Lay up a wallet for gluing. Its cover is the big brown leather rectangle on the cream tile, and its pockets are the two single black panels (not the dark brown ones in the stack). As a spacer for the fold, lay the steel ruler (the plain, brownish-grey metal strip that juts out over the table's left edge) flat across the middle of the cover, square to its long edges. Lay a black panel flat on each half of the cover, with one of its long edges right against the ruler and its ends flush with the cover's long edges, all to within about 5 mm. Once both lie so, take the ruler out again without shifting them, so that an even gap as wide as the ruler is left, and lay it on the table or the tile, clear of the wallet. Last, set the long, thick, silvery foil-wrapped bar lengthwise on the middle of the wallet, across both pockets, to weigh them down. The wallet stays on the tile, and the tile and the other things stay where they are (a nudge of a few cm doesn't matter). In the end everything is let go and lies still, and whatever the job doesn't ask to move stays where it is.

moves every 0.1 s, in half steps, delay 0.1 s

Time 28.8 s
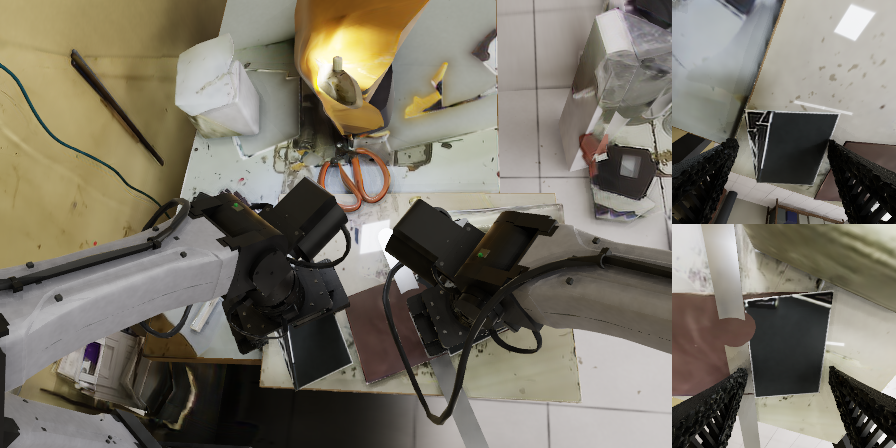C563 R516668299490597520594503533088 L464673301497600499590503544092

R500494500 L514456512
R500478500 L508470506
R501462498 L505480503
R506420500502490501500 L505492503
R513380502506478505500 L505502503
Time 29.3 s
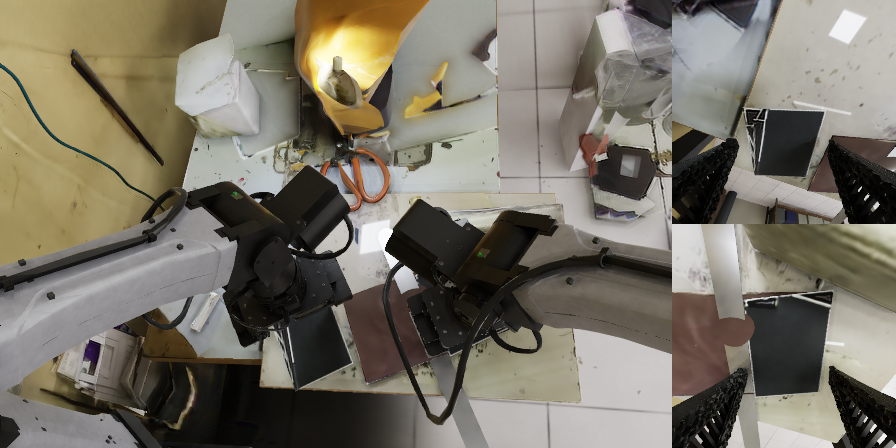C563 R516668299491598520594502533088 L466670303497600500590502544092

R528364517511454509500 L505510503
R546368528516434510500 L505520503
R558406541514422510495 L505524503
R555436544511412509495 L506524505
R542456548511404515500 L508520506
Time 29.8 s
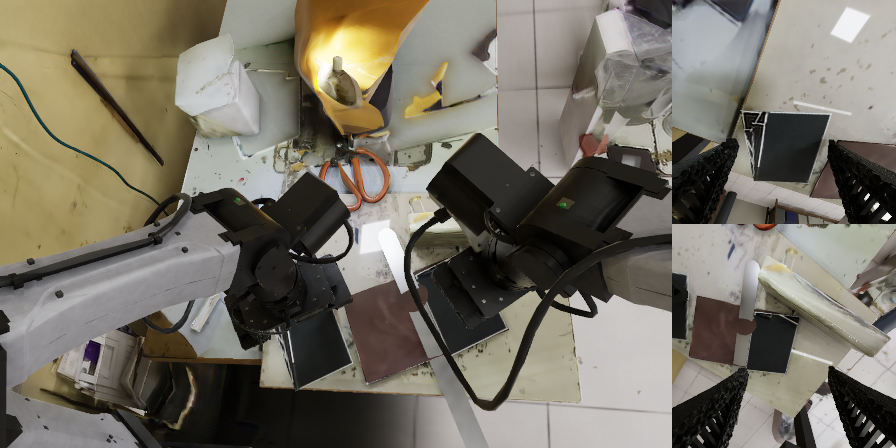C563 R523650306481595525583502556085 L465673302497600500590502544092

R534462548510398520500 L508514506
R526462551510396526500 L508512506
R519458555511394530500 L506512505
R509470556510394533495 L506510505
R505482551506394534495 L506512505
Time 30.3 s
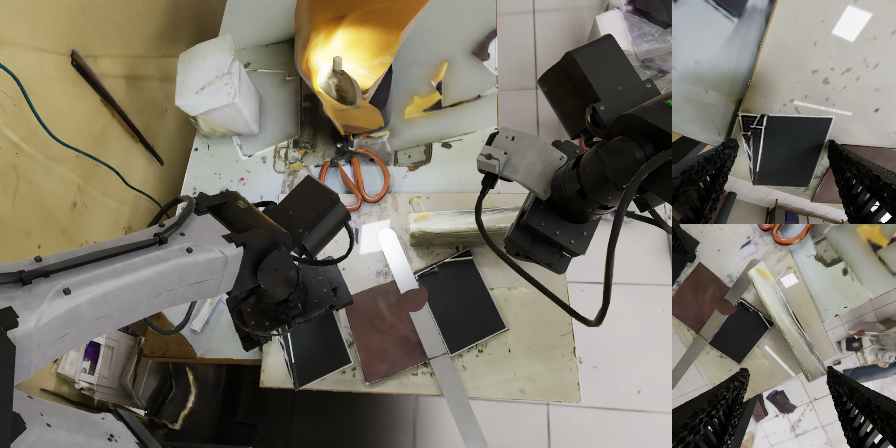C563 R534647320464592515546503588083 L465674302497600500590502544092

R486504523502416529500 L506510505
R467516502501438525500 L506512505
R461512483500460521500 L506510505
R461504483500474519500 L506510505
R469498487499484517500 L505512503
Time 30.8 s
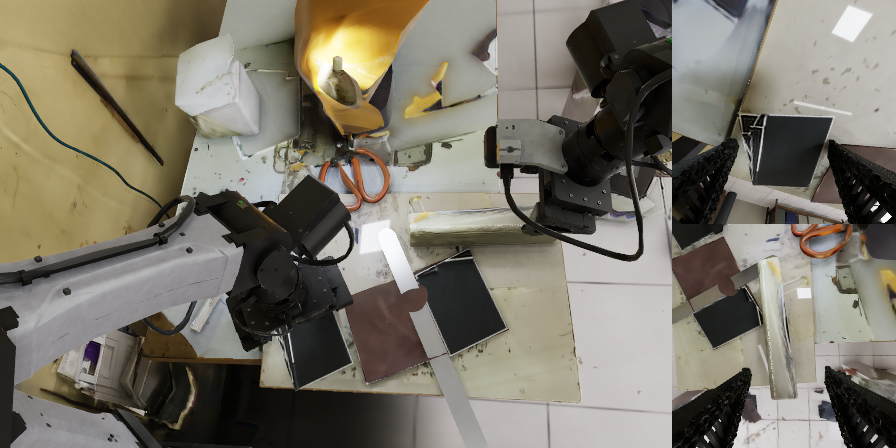C563 R535652328454589501511505599080 L465674302497600500590502544092

R475496487498488515500 L507512504
R480496489498490513500 L507510504
R480494489498492513500 L506510505
R482494489498492513500 L506510505
R482494489496492514500 L506512505
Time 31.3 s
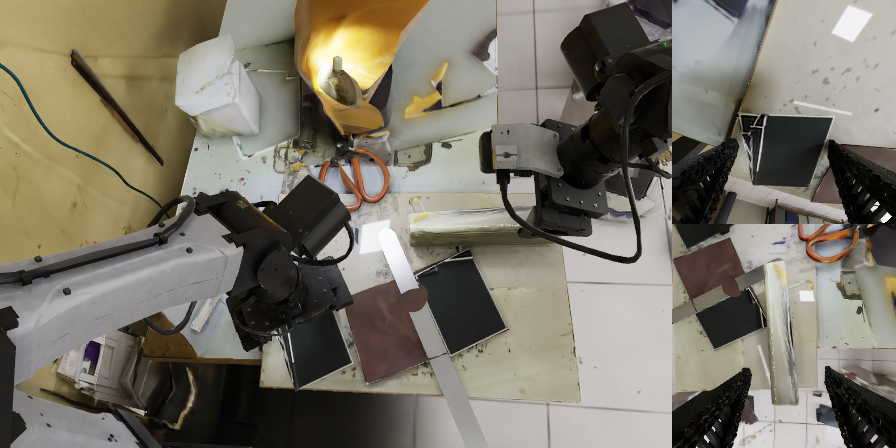C563 R534652327453588500508505600080 L465674302497600500590502544092

R484494490497494511500 L506512505
R487494491497496509500 L506510505
R492496494498498507500 L506510505
R497498497 L505512503
L507512504
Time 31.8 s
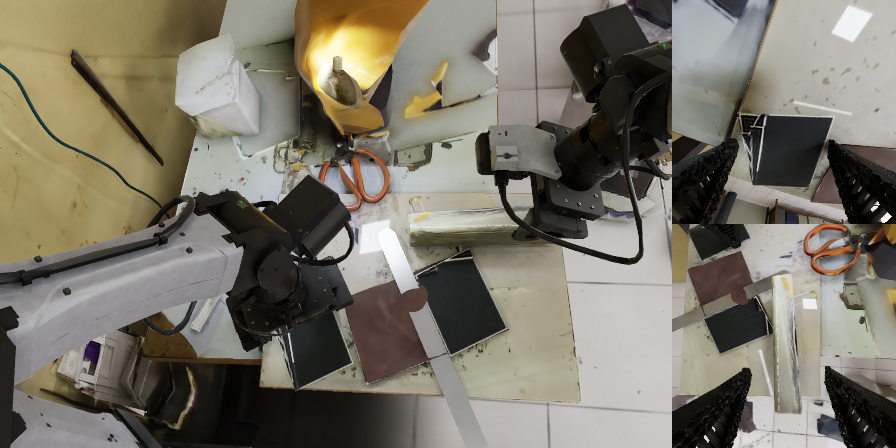C563 R532652326448585497504506600080 L465674302497600500590502544092

L507510504
L506510505
L506510505
R500510500499496498500 L503510503502500499480
R496520501499492498500 L502508501502500499480
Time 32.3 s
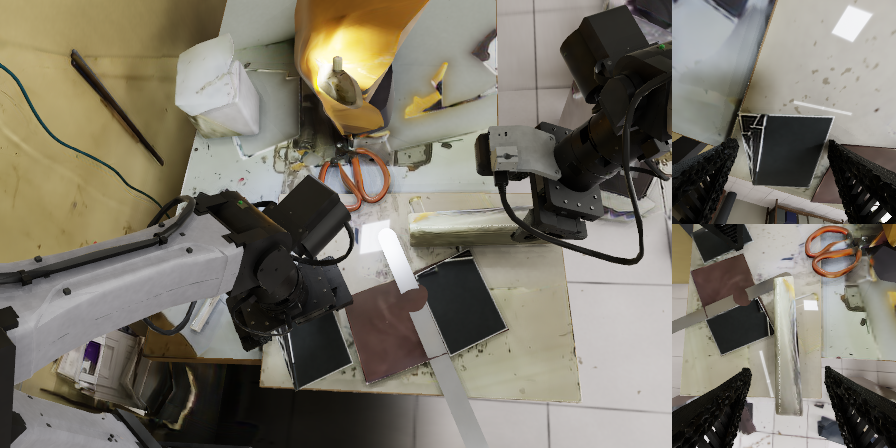C563 R531652326447585497504506600080 L466674303498600501590501544084

R492528500499492498500 L499506498501502502489
R488530502501494498500 L498506499501502502492
R478538503 L498506499501502502492
R470548503 L498506499501500502492
R471552507 L499494498
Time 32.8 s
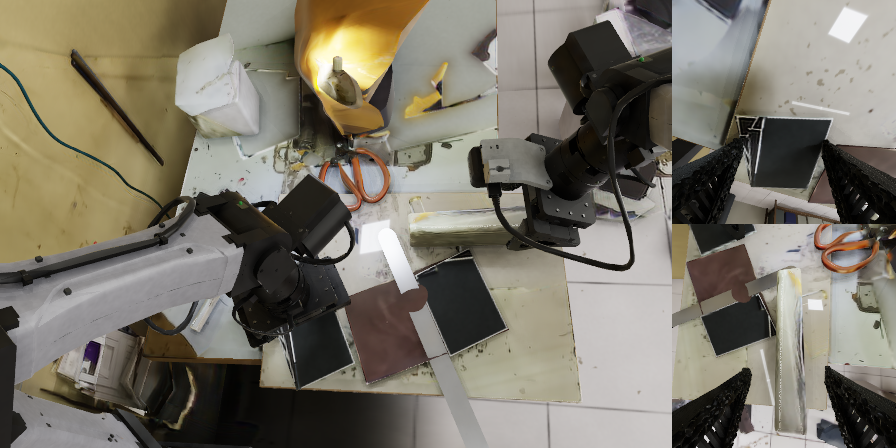C563 R530657325448585493500508600080 L466674303499600501590501544081

R474548510 L499482498
R479532515 L499454498
R484522515504504501500 L502426499
R491512513 L535414504501504502490
R495508510 L567414509504506499490
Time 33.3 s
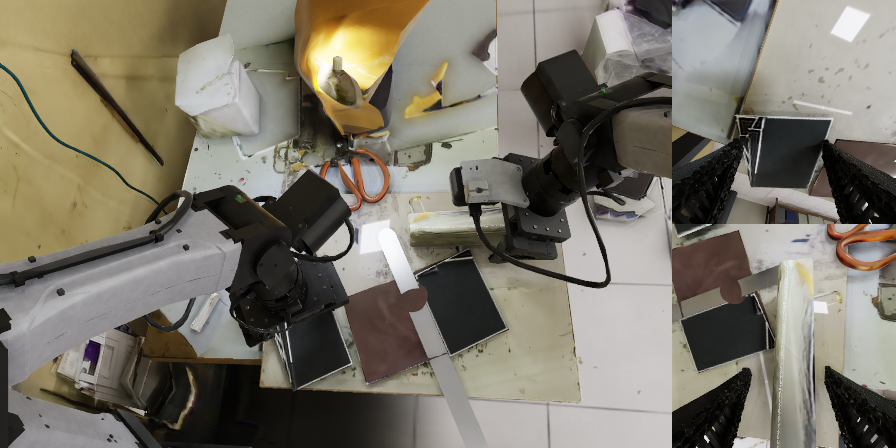C563 R525665325448585493498507600080 L466670303498600500590502544081

R497504505 L595440502501510502490
R497504503 L601472496495508506490
R499504502499504498460 L575504492494502508490
R499504502499504498460 L550516491495498506490
R501502502499504498460 L522514491499494504490
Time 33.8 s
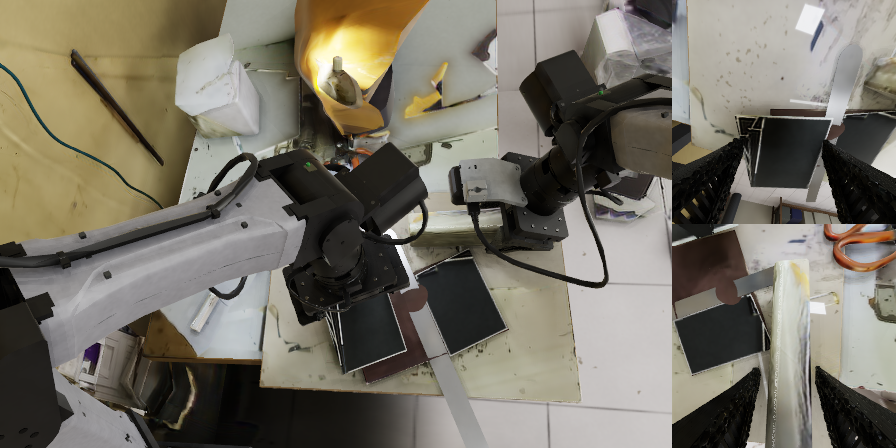C563 R525665326447585494498506600051 L484664304499600501593501537081

R501500502499504498460 L518508499
R504500499499502498468 L516500504
R504496499499502498468 L514498506
R504496499499502498468 L514496504
R504496499 L514496504
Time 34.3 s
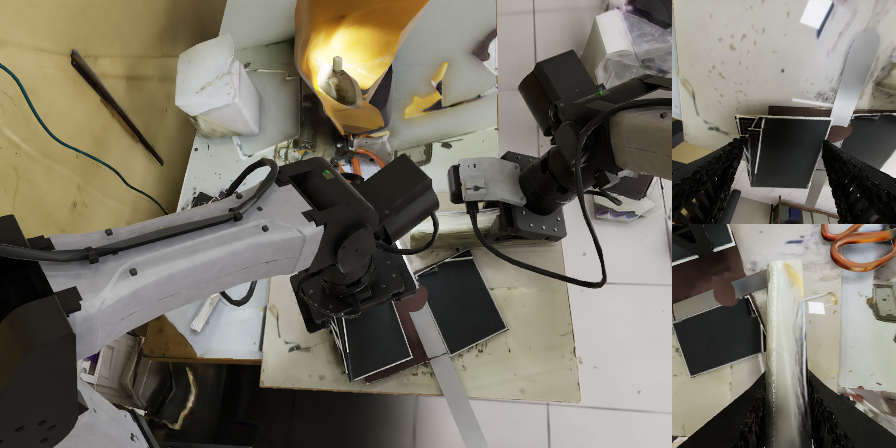C563 R525665326447585494499506600034 L485666303497600499592503539081

R504496499 L514496504
R504496499 L512496505
R504496499 L511494507
R504496499 L507494508
R504496501 L504494507
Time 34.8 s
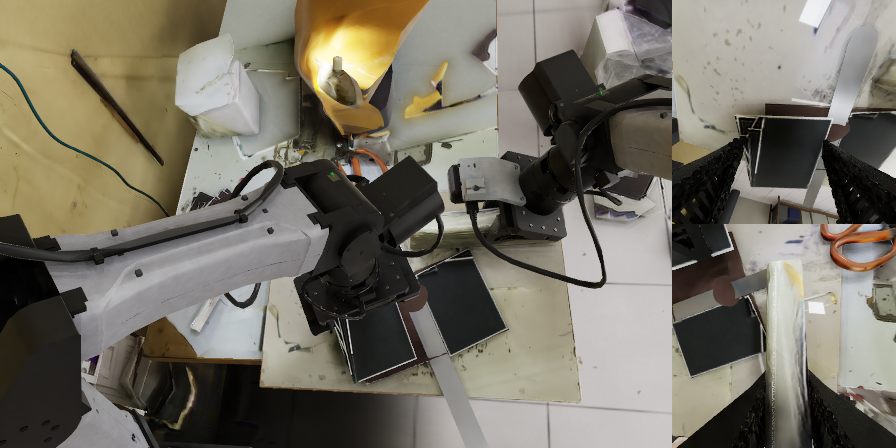C563 R525665326447585495499506600034 L486666303497600500592503539081

R502496501 L501498504
R502496501
R502496501
R502496501
R502496501
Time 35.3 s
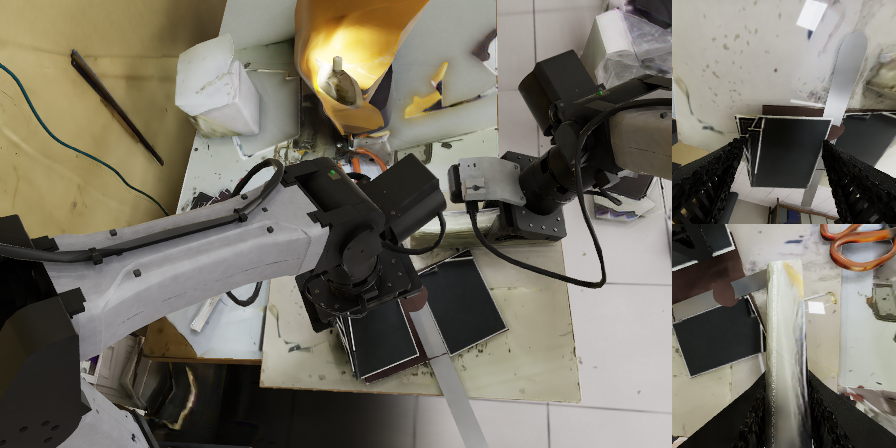C563 R525665326448585495500506600034 L487666304497600501592502540081

R502496501
R502496501
R502498501
hold
R502498501
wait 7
L502512499
L506526500498498499490
L508534500
L508536500
L505530496
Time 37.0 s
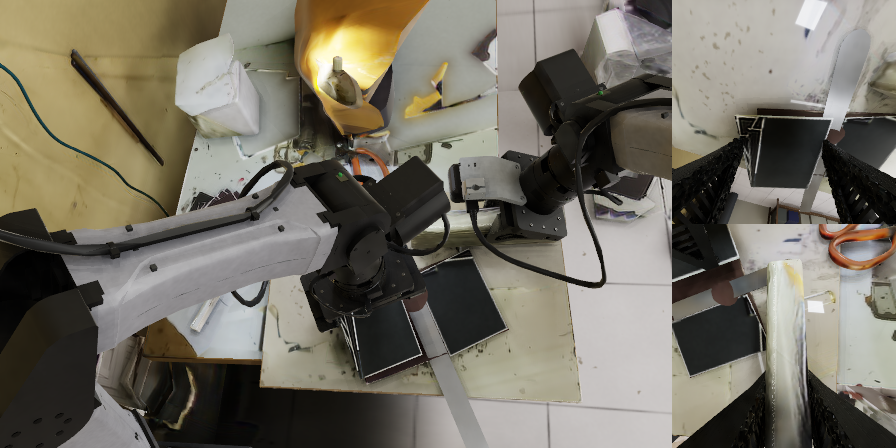C563 R525665326448585495500506600034 L488668305497600501592502540081

L500526492
L495522489
L490520488
L490518488
L488516487497496503490
